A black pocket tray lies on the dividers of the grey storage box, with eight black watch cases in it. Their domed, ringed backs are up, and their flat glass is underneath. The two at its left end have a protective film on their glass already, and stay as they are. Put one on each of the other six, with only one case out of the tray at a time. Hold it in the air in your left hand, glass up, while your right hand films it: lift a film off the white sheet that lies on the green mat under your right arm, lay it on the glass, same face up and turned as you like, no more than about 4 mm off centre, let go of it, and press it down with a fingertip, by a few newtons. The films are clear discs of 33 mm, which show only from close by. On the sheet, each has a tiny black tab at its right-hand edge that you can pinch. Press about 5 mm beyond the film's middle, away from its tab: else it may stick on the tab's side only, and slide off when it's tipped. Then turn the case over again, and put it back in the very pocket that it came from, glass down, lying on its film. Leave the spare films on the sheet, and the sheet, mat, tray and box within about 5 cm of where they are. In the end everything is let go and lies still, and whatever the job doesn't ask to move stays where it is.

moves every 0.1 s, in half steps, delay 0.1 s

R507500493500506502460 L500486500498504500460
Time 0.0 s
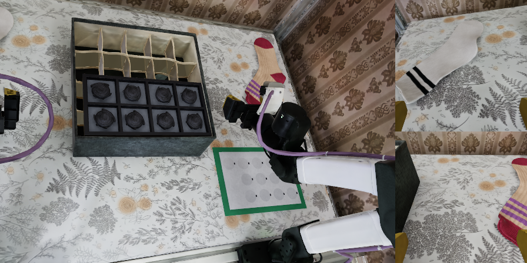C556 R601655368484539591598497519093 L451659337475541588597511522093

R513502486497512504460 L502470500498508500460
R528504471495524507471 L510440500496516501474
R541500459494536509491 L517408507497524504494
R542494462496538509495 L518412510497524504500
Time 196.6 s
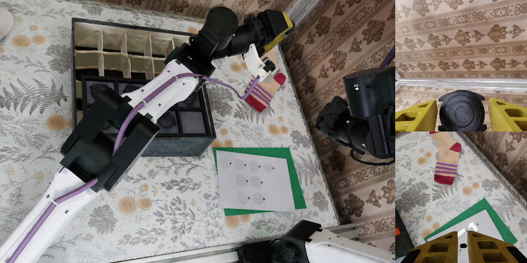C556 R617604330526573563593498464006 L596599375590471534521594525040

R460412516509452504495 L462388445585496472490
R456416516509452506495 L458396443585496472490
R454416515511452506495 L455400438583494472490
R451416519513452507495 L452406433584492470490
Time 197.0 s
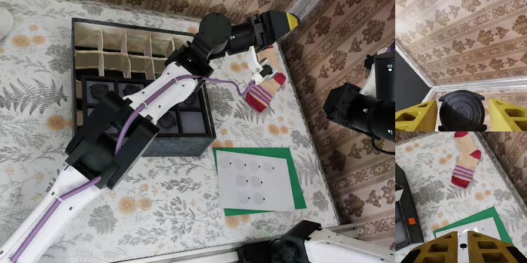C556 R611594333512573567599498485006 L595593372586456524526580554040

R447418518515450507495 L451412431583492472490
R445420520515450509495 L449420427583490472490
R441418521516450509495 L448424424583488472490
R436420524518450512495 L446432422581488471490
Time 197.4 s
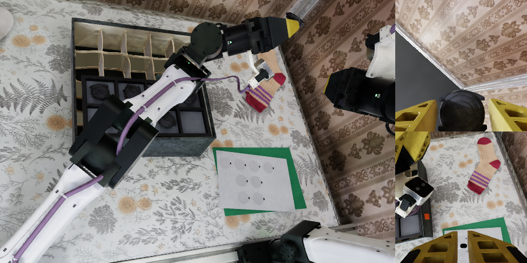C556 R606588336499573568600498503006 L593590368583446515528563573040

R432422523520450512495 L444438422582488469490
R432426523520454512495 L444444422577488471490
R434428524522458515495 L445452428569488473490
R441430521524462515495 L448456433560488475490
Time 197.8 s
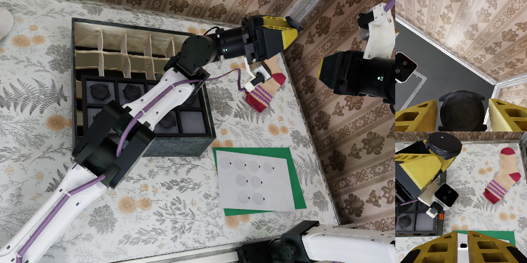C556 R596584341484574566597500524006 L589588361577436501527535590040

R456434514524472515495 L453454442549492477490
R460432515525476515495 L456458446545492478490
R462428517527478518495 L459464451540494482490
R462428519529480518495 L460468455538494483490
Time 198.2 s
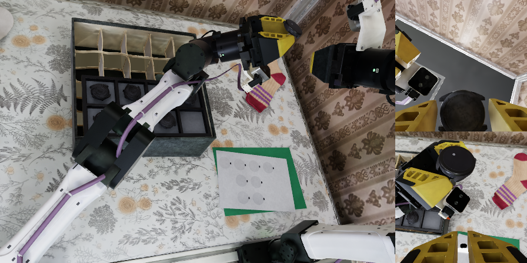C556 R592584342478575563595500533006 L587587357574433496525522594040

R462430519529480518495 L462468458536496485490
R468430516529484518495 L463466460532496484490
R468430518527484518495 L465468462529496485490
R466430518527484518495 L465468462529496485490
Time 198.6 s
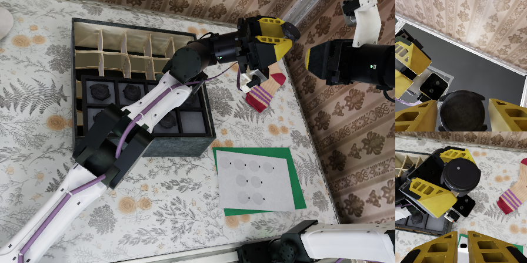C556 R590583343474574562593501537006 L586587355573432492524514596040

R468430518527486516495 L466470465527496485490
R471430515527486516495 L468472467527496487490
R475428513529488518495 L468472467525498487490
R477428512529488518495 L469470469523498488490
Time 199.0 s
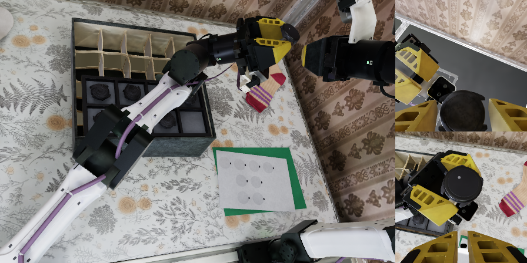C556 R588583344472574561592501540006 L585588354572431490523510597040

R477430512527490518495 L469470469521498488490
R480430510527490516495 L469470471520498490490
R480432508527490516495 L471470474518498489490
R482432509527490516495 L473466474516500491490
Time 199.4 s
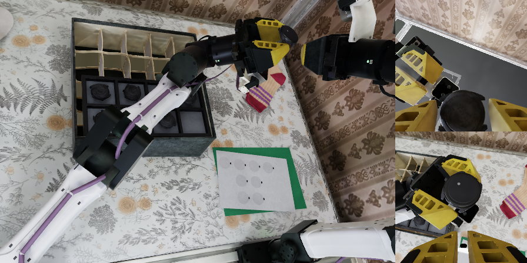C556 R588583344472574562592502540006 L585588353571430488523507597040

R482432509527492518495 L478466477514500491490
R484436507525492515495 L485470481509500494490
R489446506520494512495 L493472484507502495490
R496462501515496509495 L494474489
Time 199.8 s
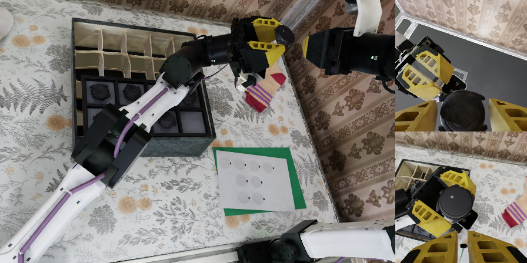C556 R585578346466567566590503544006 L582587351569429485522500598040

R500476498509500506495 L496474491
R501490496 L504496503
L506506509493500503490
R502506502 L506506509493500503490
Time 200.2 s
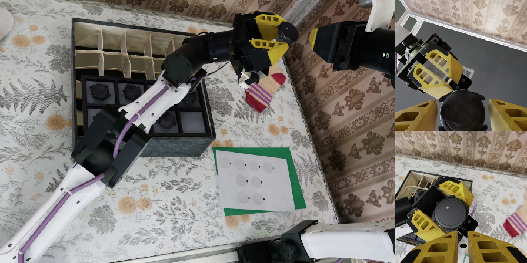C556 R585574345463563569589503545006 L581583349567428481522495597040

R502508502 L506506509493500503490
R502508502 L505500505
R502508502 L504496503
R502508502 L502496502
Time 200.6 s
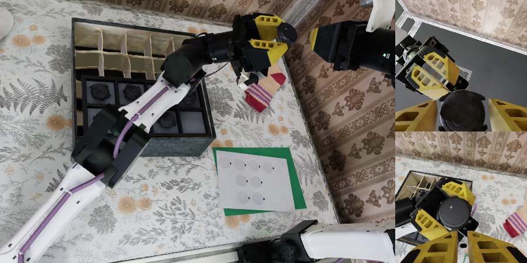C556 R585574345463563569589503545006 L581585350568429483522498598040

R502506502 L502496500
R500506502 L500494498
R500506502 L499492496
R500506502 L498496498
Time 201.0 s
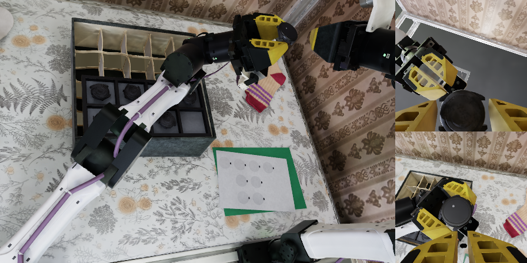C556 R585574345463563569589503545006 L581585350568429484522499598040

R500506502
R500506502
R500506502
R500506502
R488506520502498500495
R477506534504496501495
